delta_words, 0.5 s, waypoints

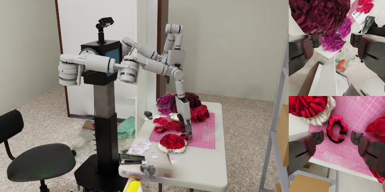R 295 875 1602, 17 98 3, -21 0 98, 101. L 245 652 2143, -10 99 -2, -88 -10 -47, 102. Camera 900, 0 34 94, 100 0 0

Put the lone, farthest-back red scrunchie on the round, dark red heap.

R left 1 down 9 tipaway 0 close 18 L right 0 tipaway 0
